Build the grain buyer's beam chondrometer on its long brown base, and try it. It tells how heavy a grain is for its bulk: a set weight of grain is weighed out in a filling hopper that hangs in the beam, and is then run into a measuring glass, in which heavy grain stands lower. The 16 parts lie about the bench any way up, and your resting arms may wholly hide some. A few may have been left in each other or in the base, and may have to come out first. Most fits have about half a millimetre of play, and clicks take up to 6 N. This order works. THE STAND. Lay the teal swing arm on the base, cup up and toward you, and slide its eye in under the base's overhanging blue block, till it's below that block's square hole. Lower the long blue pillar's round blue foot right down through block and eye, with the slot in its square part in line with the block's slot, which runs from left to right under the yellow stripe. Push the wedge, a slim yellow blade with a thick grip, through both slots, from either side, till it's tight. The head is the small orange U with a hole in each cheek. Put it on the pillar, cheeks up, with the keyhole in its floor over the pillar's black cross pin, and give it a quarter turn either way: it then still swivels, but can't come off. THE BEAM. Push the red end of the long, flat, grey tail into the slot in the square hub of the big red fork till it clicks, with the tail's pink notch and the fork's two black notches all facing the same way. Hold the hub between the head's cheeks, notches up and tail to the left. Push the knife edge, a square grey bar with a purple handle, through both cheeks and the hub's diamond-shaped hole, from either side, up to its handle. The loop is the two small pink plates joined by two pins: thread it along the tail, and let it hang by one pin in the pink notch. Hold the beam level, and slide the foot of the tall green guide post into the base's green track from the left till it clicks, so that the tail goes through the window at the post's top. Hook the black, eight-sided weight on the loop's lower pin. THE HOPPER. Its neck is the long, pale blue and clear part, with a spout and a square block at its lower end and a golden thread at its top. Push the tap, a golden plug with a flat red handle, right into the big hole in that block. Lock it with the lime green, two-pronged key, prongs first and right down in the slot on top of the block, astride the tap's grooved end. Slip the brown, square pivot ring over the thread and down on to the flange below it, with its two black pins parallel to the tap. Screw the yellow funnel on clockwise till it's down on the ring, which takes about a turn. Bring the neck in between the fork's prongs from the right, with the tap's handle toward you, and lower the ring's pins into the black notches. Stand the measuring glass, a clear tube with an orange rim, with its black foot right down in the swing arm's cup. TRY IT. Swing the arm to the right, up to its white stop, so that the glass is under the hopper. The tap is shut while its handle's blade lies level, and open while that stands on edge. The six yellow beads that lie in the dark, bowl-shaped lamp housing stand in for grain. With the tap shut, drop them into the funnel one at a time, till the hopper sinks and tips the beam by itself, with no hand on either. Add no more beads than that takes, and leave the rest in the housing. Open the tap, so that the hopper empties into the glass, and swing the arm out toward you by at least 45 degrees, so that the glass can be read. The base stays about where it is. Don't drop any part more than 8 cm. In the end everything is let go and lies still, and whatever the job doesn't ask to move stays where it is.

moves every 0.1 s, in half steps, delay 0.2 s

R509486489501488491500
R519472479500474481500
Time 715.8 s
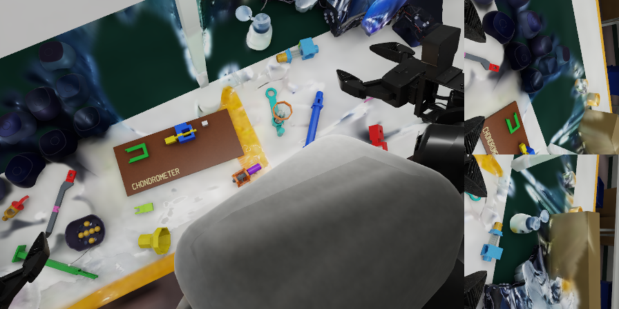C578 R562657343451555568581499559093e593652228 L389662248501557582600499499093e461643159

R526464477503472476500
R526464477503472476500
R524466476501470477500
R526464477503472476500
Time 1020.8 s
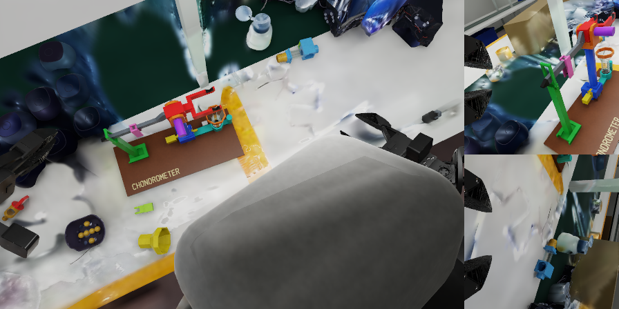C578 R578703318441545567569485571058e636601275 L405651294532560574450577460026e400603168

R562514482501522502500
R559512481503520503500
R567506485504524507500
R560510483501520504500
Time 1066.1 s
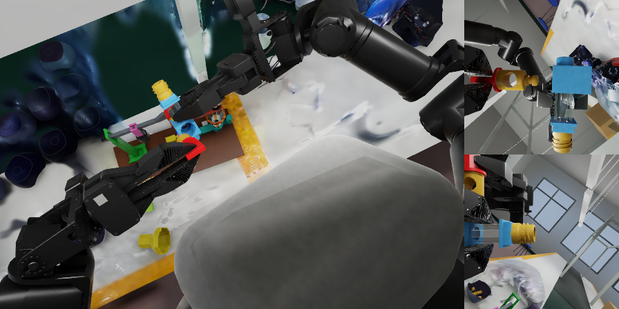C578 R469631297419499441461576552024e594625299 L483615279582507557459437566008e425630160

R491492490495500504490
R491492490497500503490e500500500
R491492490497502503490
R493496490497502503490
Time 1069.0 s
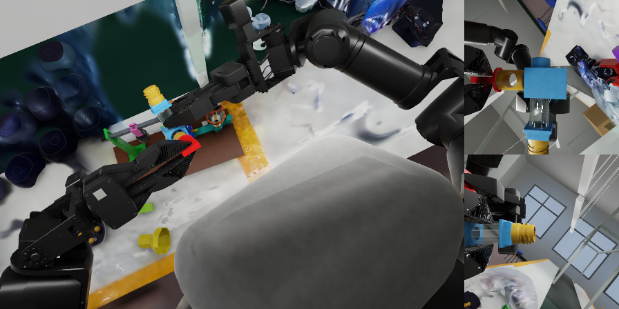C578 R466628294418492443458577549024e593627298 L481620282582508557460437567008e423630161

L497508505
L497506505
L497506505
L497506503
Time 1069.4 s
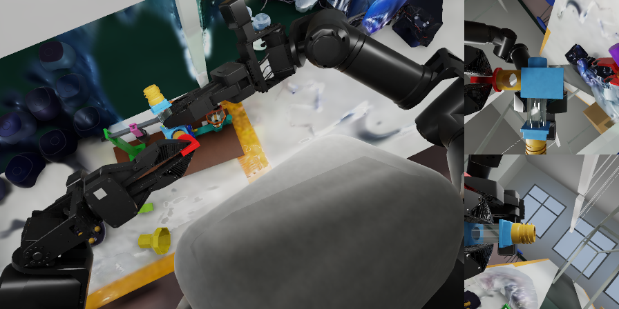C578 R466628294418492443459577549024e593627298 L480621282582507557459437566008e421629162

L497504503
L499504503e492494502
L499504503
hold
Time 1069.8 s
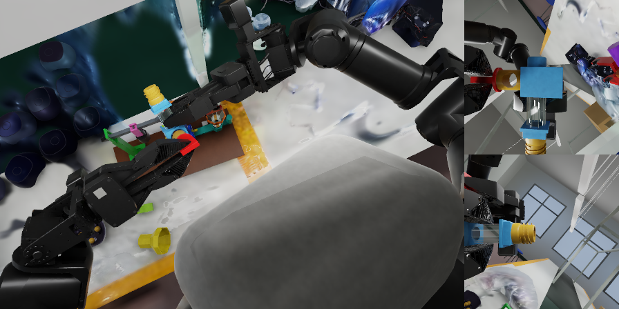C578 R466628294418492443459577549024e593627298 L480621283582507557459436565008e421629162

hold
hold
L499506503
L497508505
L496508506
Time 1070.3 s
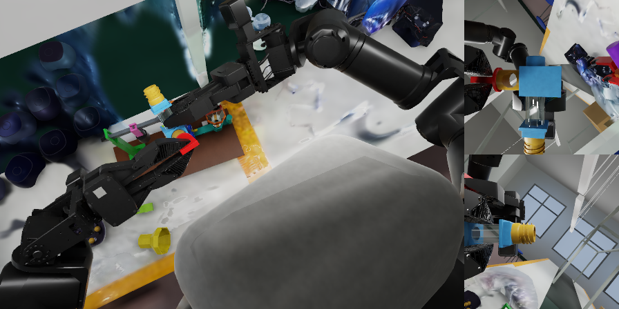C578 R466628294418492443459577549024e593627298 L480621283581507558459437565008e420628162

L499504503
L499504503e485492507
L499504503501502502492e483490507
L499504503
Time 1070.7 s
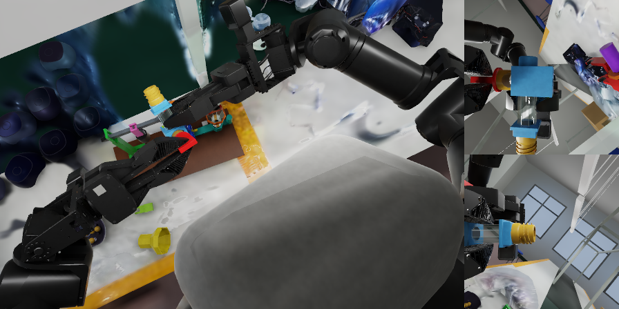C578 R466628294418492443459577549024e593627298 L479623284581507558458437566008e420628163

L499502503
L499502503
L499502503
L499502503
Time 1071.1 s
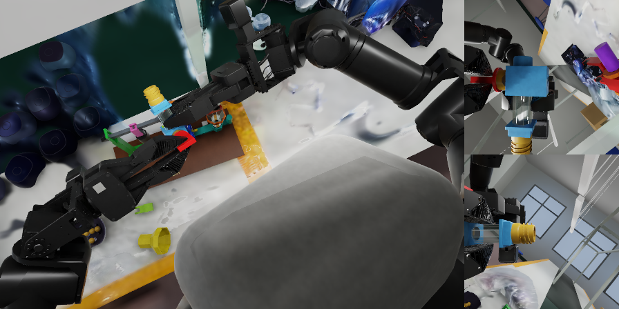C578 R466628294418492443458577549024e593627298 L478624285581508558459437566008e418627164

L499502503e485490507
L499504503500502500492e483490507
hold
hold
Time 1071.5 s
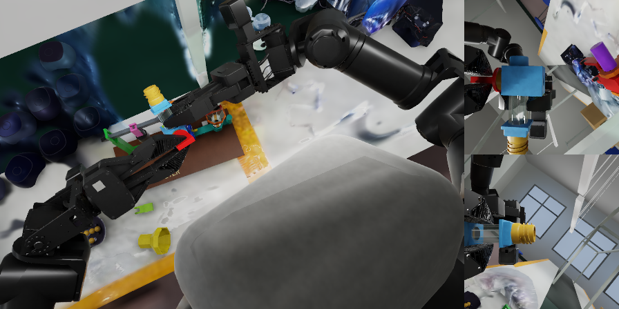C578 R466628294418492443459577549024e593627298 L477625285582508557459437566008e417627165

hold
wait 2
L501500502
L499504503
L497504503
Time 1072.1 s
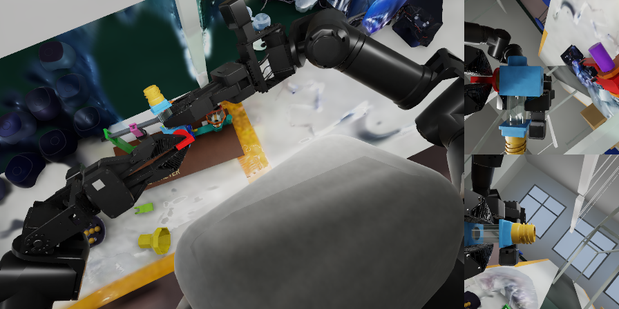C578 R466628294418492443459577549024e593627298 L477626286582508557460437566008e416626165

L497506505
L497506505
L499504503e491494505
Le490492503
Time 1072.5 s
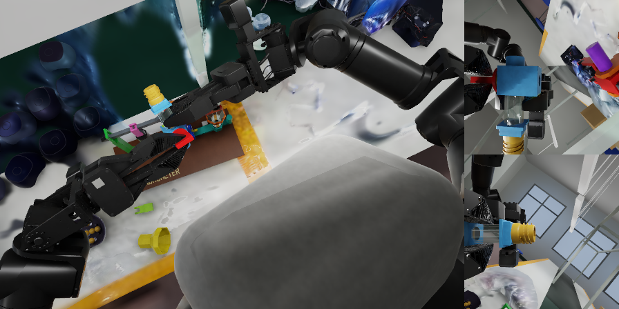C578 R466628294418492443459577549024e593627298 L477626286582507557460437566008e415627166

hold
hold
hold
L498500501500500500516
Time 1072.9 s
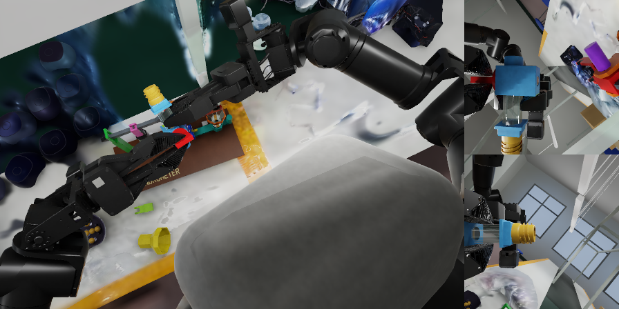C578 R466628294418492443459577549024e593627298 L477627286582508557460437566008e414626166

L500500500500500500516
L500500500500500500513
L498498501500500500505
hold
hold
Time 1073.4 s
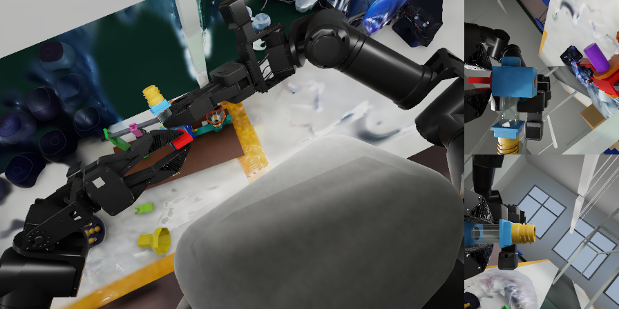C578 R466628294418492443458577549024e593627298 L477627286582508557460437567022e414626166

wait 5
L481498487e503494489
L446494463e506478467
L434496458e507474462
L460502481e504486480
L488504495
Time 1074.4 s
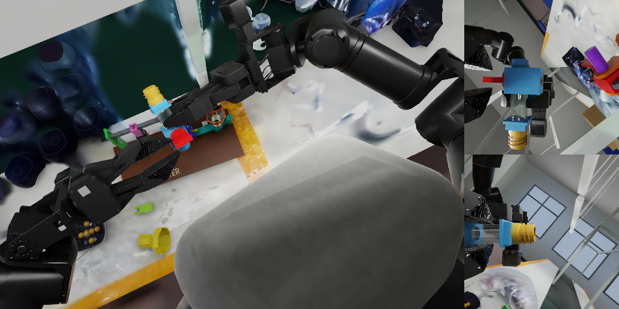C578 R466628294418492443458577549024e593627298 L471625282583507556460437567022e415624163

hold
hold
hold
R496494499499500503490e498502501
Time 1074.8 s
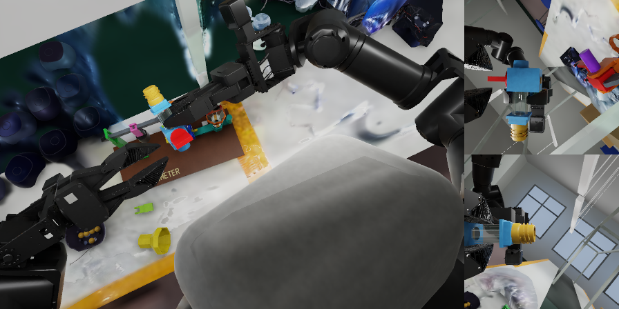C578 R466628294418492443458577549024e593627298 L467626280582508557460437567022e415622161

R485478499497504505490e497504499
R472450498495510512490e497506497
R461424498491514518490e496508495
R454406502487518519490e494510494
R454390506481522521490e491514492
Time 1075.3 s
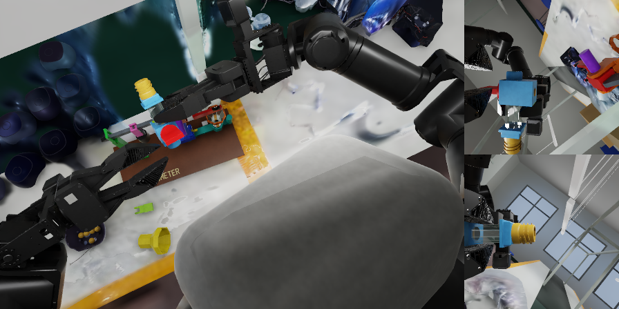C578 R462621295416486448457576549024e593628297 L467626280582508557460437567022e415622161

R459382517473526519490e493514490
R465386530465528515490e492516488
R470398539457528510490e490516488
R476418543448524502490e490516488
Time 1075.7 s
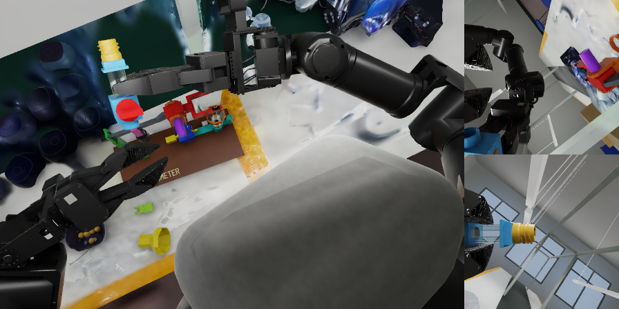C578 R452599300411467470456578545024e591630296 L467626280582508557460437567022e415622161

R482448542441520494490e489516487
R484478536437514487490e489518487
R483510520435506481490e489516487
R484536501438500476490e489516487
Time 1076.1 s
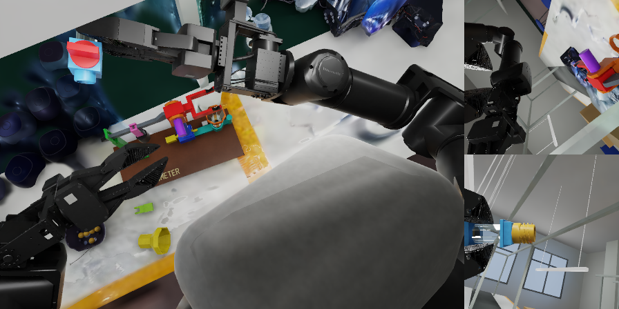C578 R448585312407464502465592518024e590633293 L467626280582508557460437567022e415622161

R486558475438492471490e491516486
R489568453442488470490e491514486
R493568437450484470490e492512488
R497562425458482474490e493510490
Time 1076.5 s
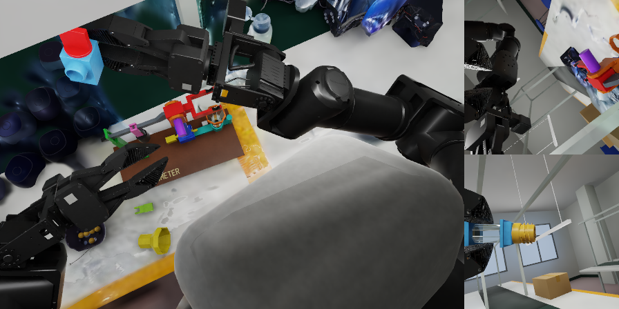C578 R444595312402488514485595473024e588636291 L467626280582508557460437567022e415622161

R503550432466484479490e495508491
R504538440476486483490e496506493
R503520463486490490490e497504497
R500502481495496497490e499502498
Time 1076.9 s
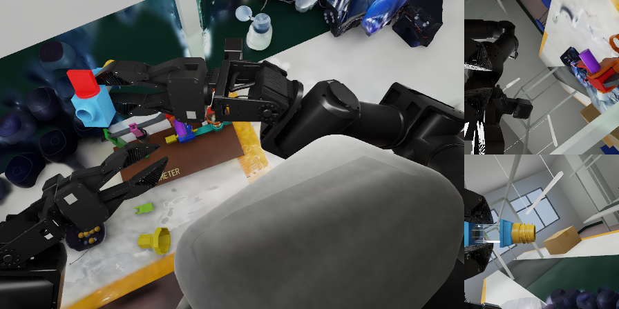C578 R444609300401510504507584446024e587638289 L467626280582508557460437567022e415622161

R500498494
R500496494
R499496496
R499496498
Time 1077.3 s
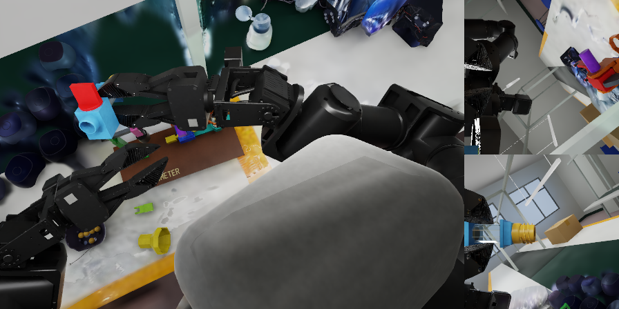C578 R444611297401514501511581443024e586639289 L467626280582508557460437567022e415622161

R499496498
hold
R477516499
R453536498
R453542498
R454540500e462520481
R452540501e460520479
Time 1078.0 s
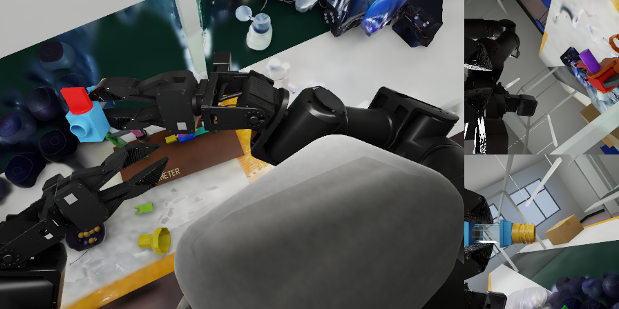C578 R439614296401513501510581443024e582640288 L467626280582508557460437567022e415622161

R456544501
R475526502
R479518500
R477516501
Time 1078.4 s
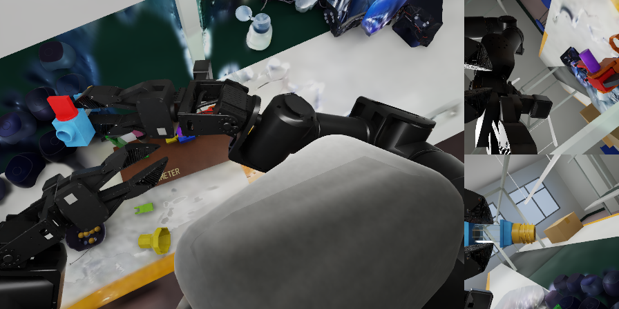C578 R430622296401513500510581443024e575643286 L467626280582508557460437567022e415622161

R479520500
R482516502
R485512500
R487510500
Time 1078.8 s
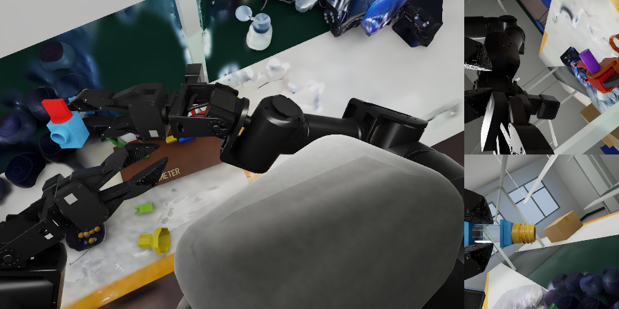C578 R426625296401513501510581443024e572643285 L467626280582508557460437567022e415622161

R490508501
R490508501
R490508501
R492508501
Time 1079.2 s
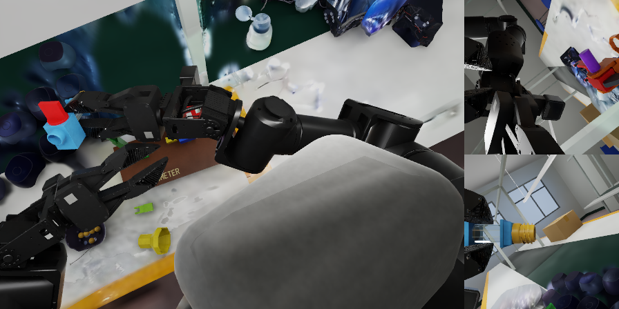C578 R424627296401513501510581443024e571643285 L467626280582508557460437567022e415622161

R494506500e499492511
R496502501e502492512
hold
R501504504
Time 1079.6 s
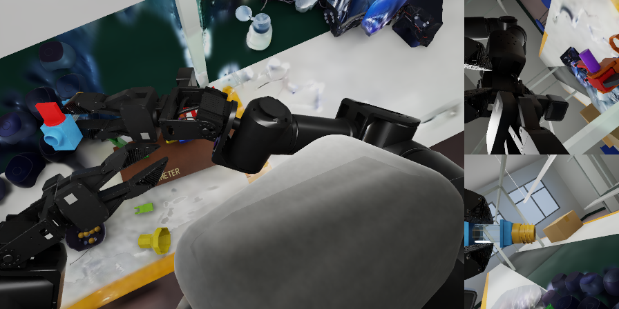C578 R422628296401513500510581443024e570643286 L467626280582508557460437567022e415622161

R501504502
R501504502
hold
L495494504501496491500e506506498
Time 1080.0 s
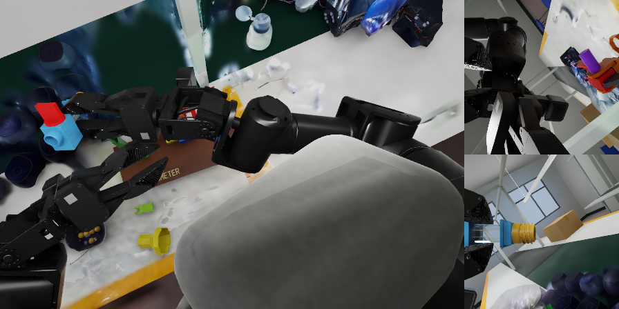C578 R422628296401513500510581443024e570642286 L467626280582508557460437567022e416622161

L481480512505482469500e529518485
L452468522507464443500e559530468
L416476520505448425500e585536458
L381496509504436415500e602534453
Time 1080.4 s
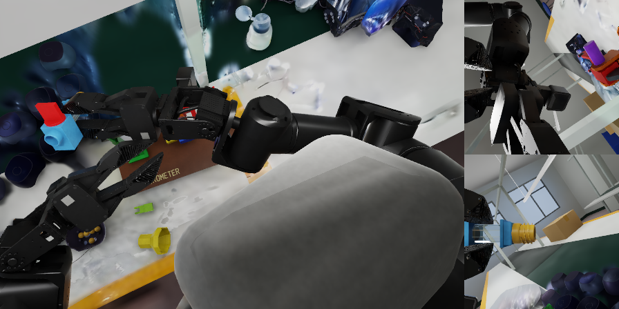C578 R422628296401513500510581443024e570642286 L464622282576494564444443560022e420624158

L358524489502430413500e610526456
L360552469500432422500e605516462
L386562459497444438500e588510474
L430550466496464461500e556504484
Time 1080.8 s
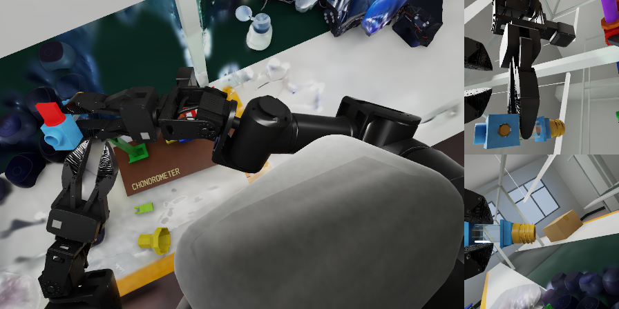C578 R422628296401513500510581443024e570642286 L442621284532461586405482527022e437630151

L474522483500486485500e523502495
L494504496
hold
hold
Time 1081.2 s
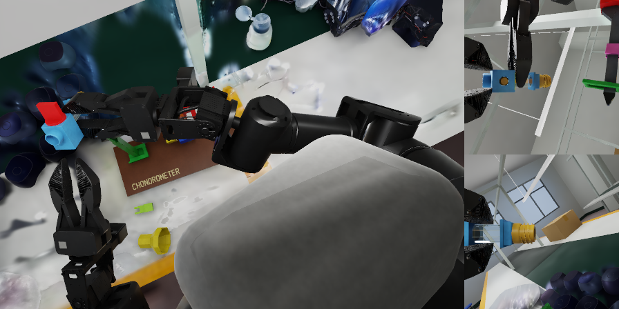C578 R422628296401513501511581443024e570642286 L426630277495458591401511500022e449631147

hold
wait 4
L498496507500500500527
L497492516500498500527
L495490518500498500520
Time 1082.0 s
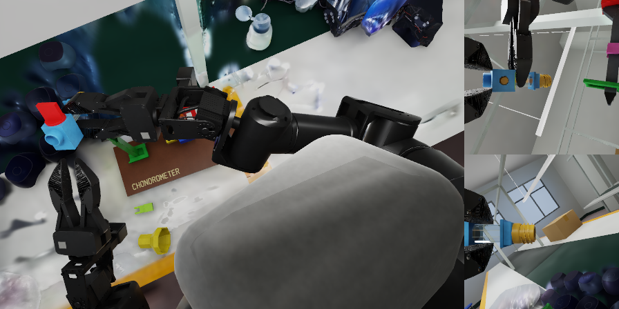C578 R422628296401513501511581443024e570642286 L426630278495458590401512500025e449631147

L497488518501500502508
L499492511
L499492511
L498494513
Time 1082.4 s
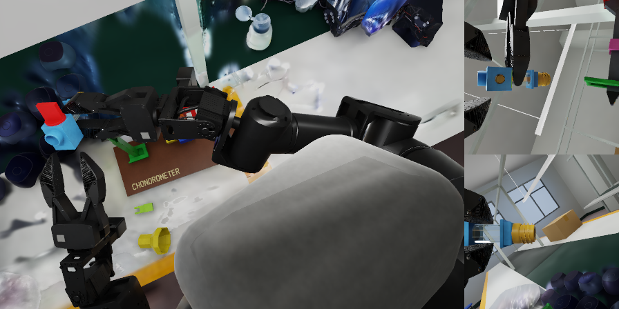C578 R422628296401513501511581443024e570642286 L425629281494458590401512499049e449633149

L500490515
L501492510
L501494508
L499494511
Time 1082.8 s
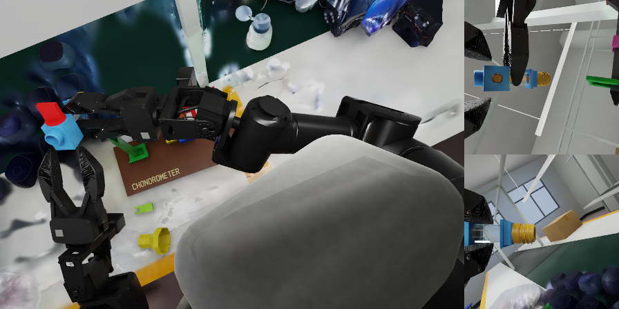C578 R422628296401513501511581443024e570642286 L425627283494458590401511499049e448634150

L499494511
L501494508
L501494508
L501494508
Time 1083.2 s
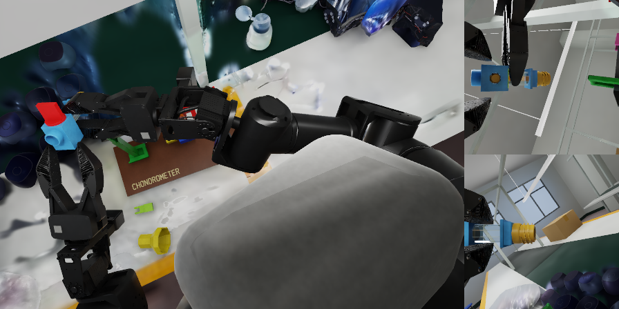C578 R422628296401513501511581443024e570642286 L424627285494458590401511499049e447634151

L502496506
L502496506
L501496508
L501494508
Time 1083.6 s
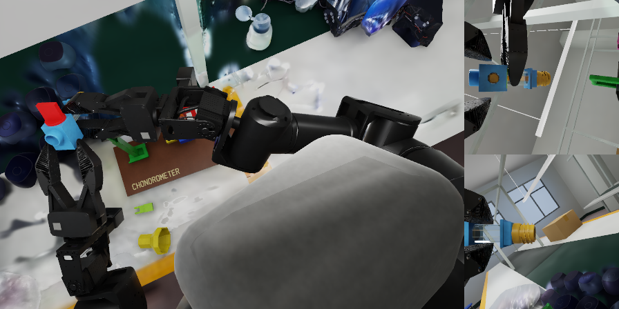C578 R422628296401513501511581443024e570642286 L424626286494458590401511499049e447635151

L502494508
L503494510
L501496510
L501494508
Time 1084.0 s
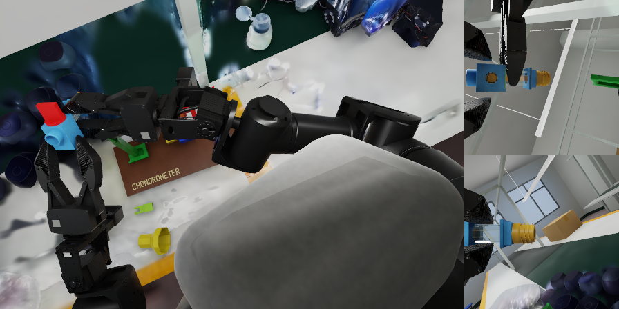C578 R422628296401513501511581443024e570642286 L424625287494458590401511499049e447635152

L502496506
hold
hold
hold
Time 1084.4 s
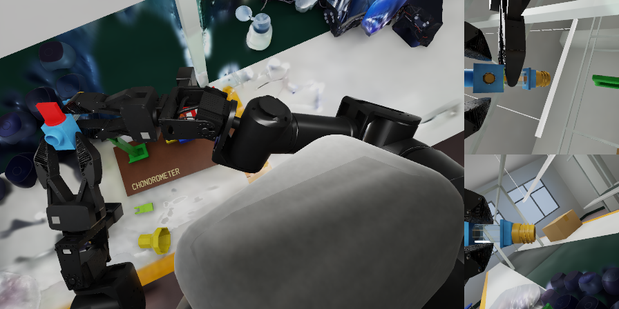C578 R422628296401513501511581443024e570642286 L424625288494458590401511499049e446636153

hold
L500500500500500500460
L500500500500498500460
L500500500500498500460
L498500501500500500464
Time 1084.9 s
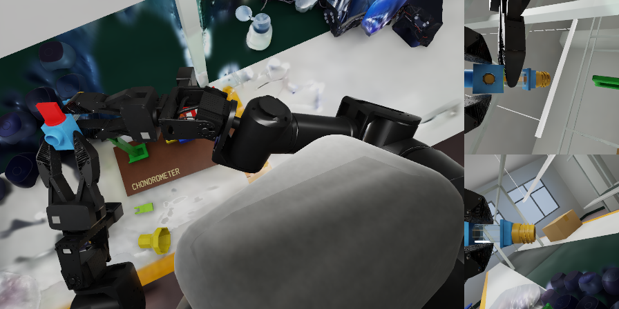C578 R422628296401513501510581443024e570642286 L424625289494458590401511499038e446636153

L500500500500500500464
L500500500500500500464
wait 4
R500500500500498500514
R500500500500498500510
R500500500500500500508
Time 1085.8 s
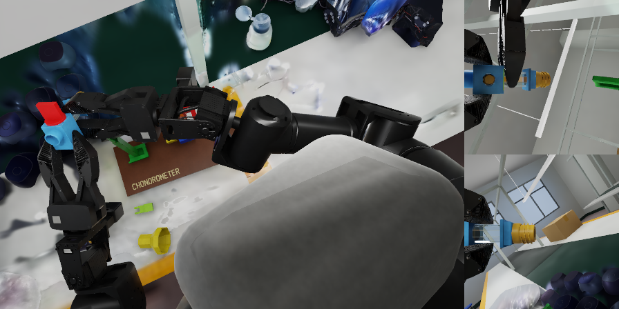C578 R422628296401513500510581443024e570642287 L424624289494458590401511499036e446636153

hold
hold
hold
hold
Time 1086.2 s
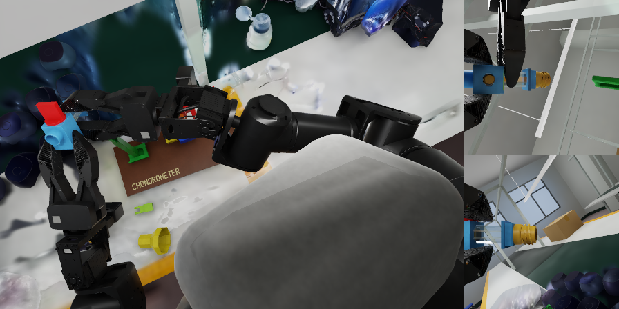C578 R422628296401513500511581443032e570642287 L424625289494458590401511499036e446636153

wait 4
R519498500
R532496500
R534494502
R520496502
R516498503
R518498503
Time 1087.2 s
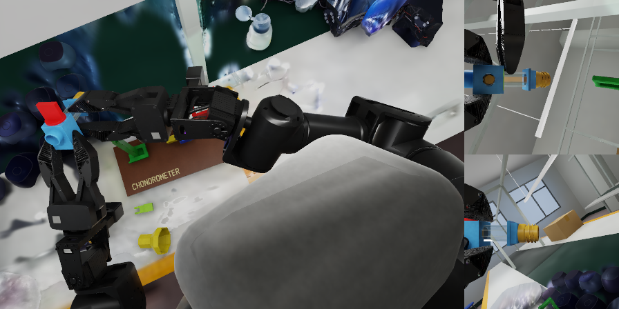C578 R427627296401513500511582443032e575642286 L424625289494458590401511499036e446636153

R518498503
R515496501
R513496502
R513496502e508508487
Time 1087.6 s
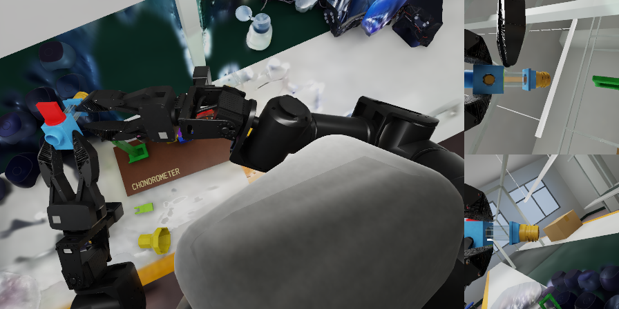C578 R430627296401513500511582443032e577642286 L424625289494458590401511499036e446636153

R513498502e508510485
R511496503
R507496502
R503498503
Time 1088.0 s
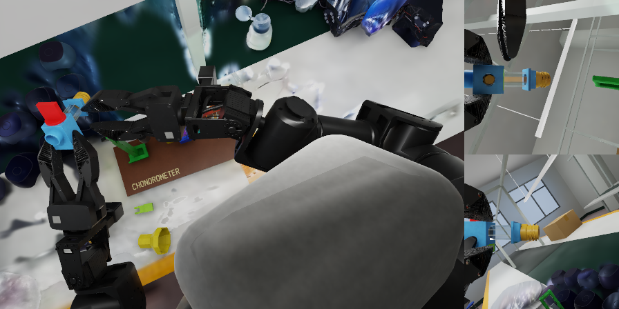C578 R433627296401513500511581443032e579643284 L424625289494458590401511499036e446636153

hold
hold
R518508490511494501519
R535518478521488500519
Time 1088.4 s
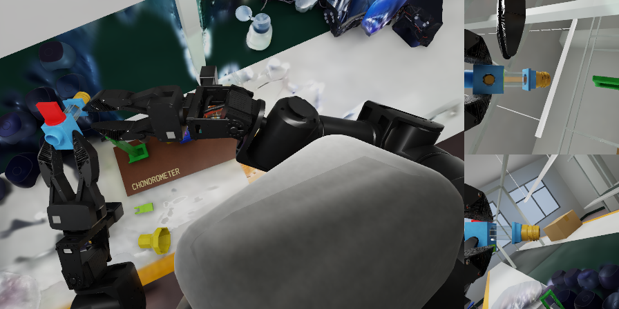C578 R433627296401513500511581443032e581643284 L424625289494458590401511499036e446636153

R536532474528486495515
R526534469530484497506
R523534467533482498500
R522538472532482496500
